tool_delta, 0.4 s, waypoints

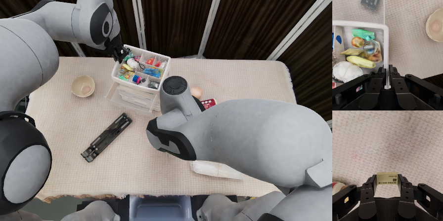R 27 759 243, 0 100 -1, -95 0 -31, 37. L -198 619 475, 0 100 -1, -95 0 32, 5. Camera 842, 0 93 37, 100 -1 0

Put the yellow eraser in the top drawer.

R500500499500500500463 L503499509501500499495
